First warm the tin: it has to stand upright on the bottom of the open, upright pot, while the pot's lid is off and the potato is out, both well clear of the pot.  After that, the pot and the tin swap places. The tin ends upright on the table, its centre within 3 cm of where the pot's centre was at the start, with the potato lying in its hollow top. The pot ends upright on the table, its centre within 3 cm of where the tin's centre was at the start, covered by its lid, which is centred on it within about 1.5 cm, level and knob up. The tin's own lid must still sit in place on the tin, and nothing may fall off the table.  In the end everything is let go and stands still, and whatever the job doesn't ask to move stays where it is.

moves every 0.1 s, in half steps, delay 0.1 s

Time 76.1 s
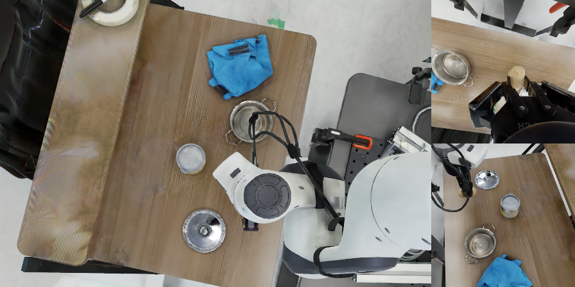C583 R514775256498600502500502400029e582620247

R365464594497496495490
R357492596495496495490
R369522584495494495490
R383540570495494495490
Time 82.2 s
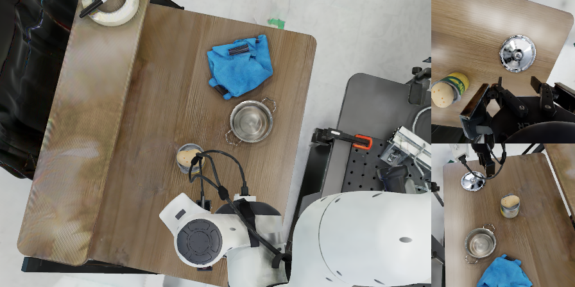C583 R493781235501600499502499400064e572631240

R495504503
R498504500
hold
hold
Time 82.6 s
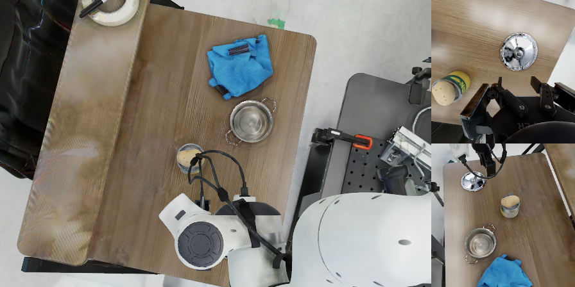C583 R492781236500600500502500400064e571631240

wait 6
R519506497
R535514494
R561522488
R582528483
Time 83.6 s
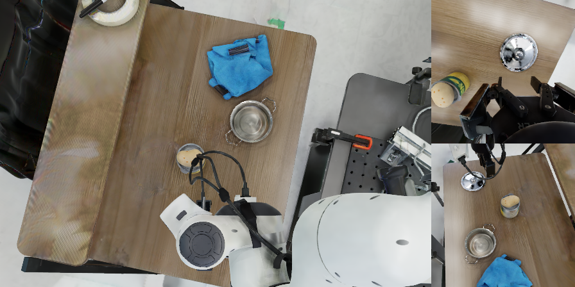C583 R493783235500600500502500400064e571631240

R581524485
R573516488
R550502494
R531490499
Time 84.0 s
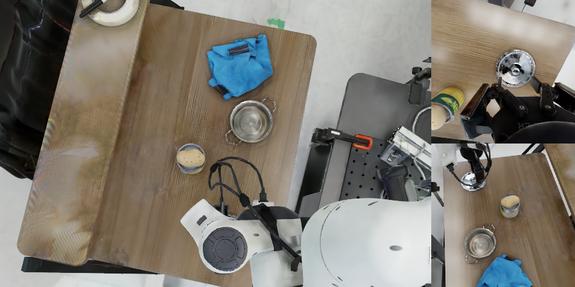C583 R502788233500600500502500400064e571631239

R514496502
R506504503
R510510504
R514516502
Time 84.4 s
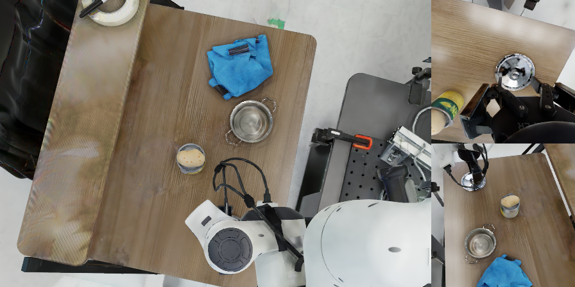C583 R504789233500600500502500400064e571632238

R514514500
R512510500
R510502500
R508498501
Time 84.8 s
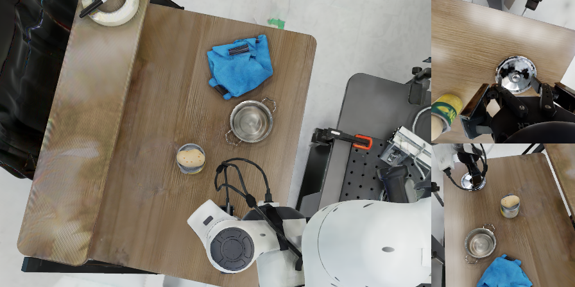C583 R505791233500600500502500400064e570633238

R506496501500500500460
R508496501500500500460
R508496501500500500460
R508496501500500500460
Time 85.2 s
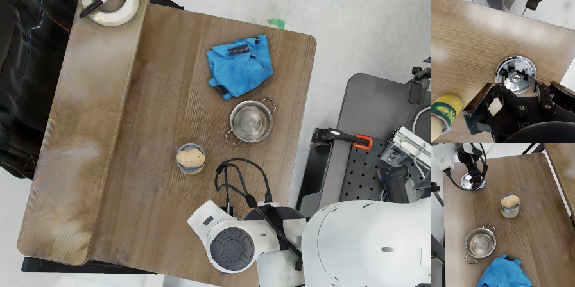C583 R505791233500600500502500400049e570633238

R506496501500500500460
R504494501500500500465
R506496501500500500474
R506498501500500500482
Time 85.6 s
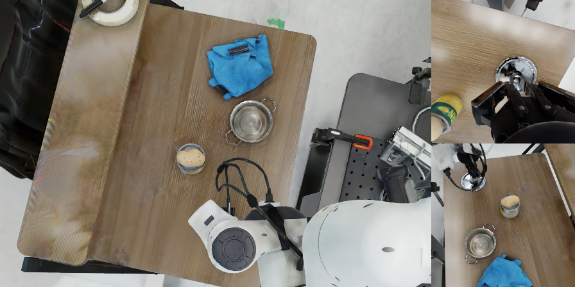C583 R505791233500600500502500400018e570633238

R506498501500500500484
R506498501500500500484
R504498501500500500484
hold
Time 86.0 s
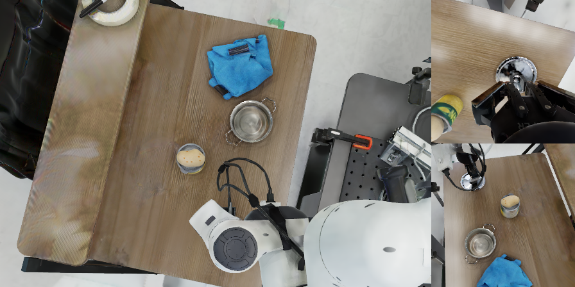C583 R505791233500600500502500400017e570632238

hold
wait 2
R508482499
R520466499
R520426503
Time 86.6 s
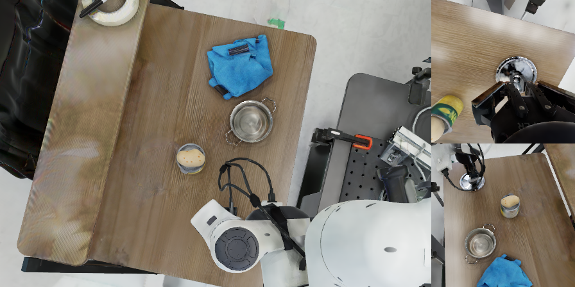C583 R506791233500600500502500400017e571631238

R515390508
R514368529
R519358548
R518382578
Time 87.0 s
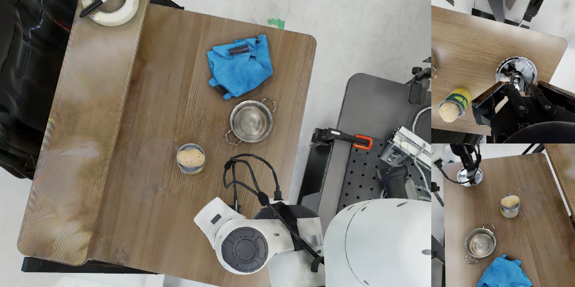C583 R507778235498600501501501400017e578623239

R516408600497498495490
R524446627497498495490
R529474645495498495490
R534492653493496495490
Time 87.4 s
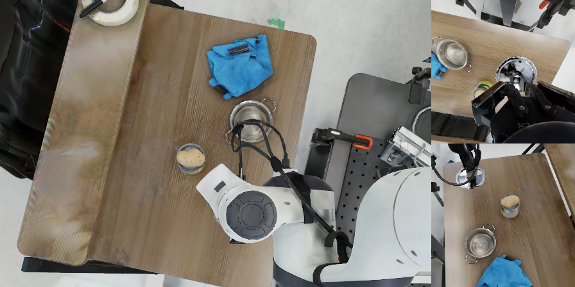C583 R509765252498600503500503400017e588614245

R537498656493496495490
R533500655492496497490
R530500653494496497490
R520508637494496499490
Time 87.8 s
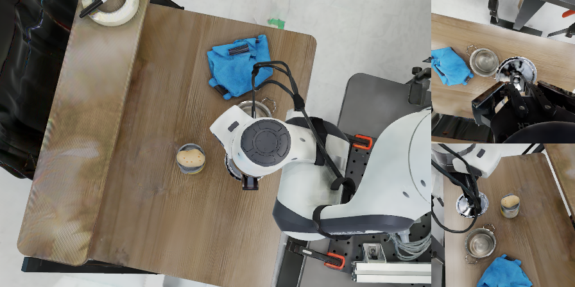C583 R516765278499600503500503400017e591614254

R512516624494496499490
R496532588492496499490
R483544564492498499490
R481546531492498499490
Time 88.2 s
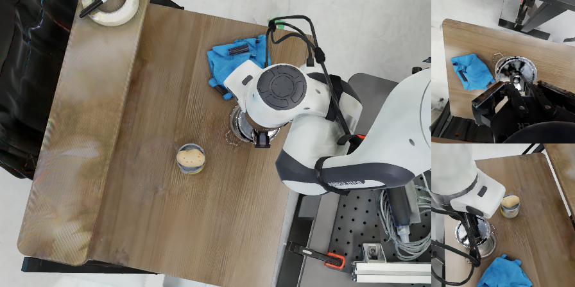C583 R521766297499600503500503400017e593615261

R482544509492496499490
R482532501494496499490
R480520501494498501490
R475512502
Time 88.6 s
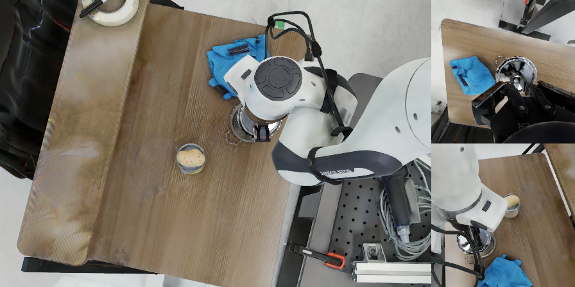C583 R522771299501600502501502400017e590618264

R475508504
R475508502
R475508502
R480508501
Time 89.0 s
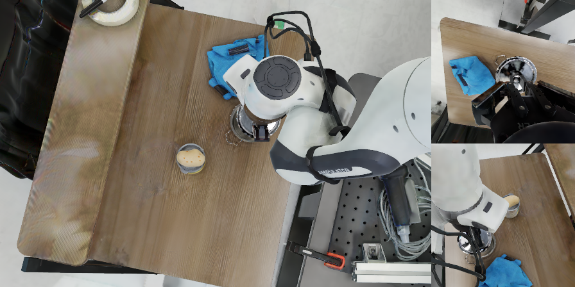C583 R521771299501600502501502400017e590619265

R484508499
R492504497
R497502495
R503498496
